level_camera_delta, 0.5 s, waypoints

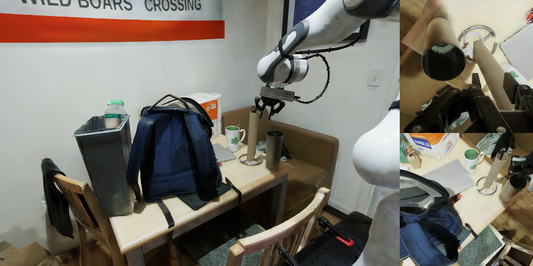R 302 303 995, -12 96 27, -95 -18 24, 36. Camera 588, -1 35 94, 100 4 0

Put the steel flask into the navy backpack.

R591551492524480476499
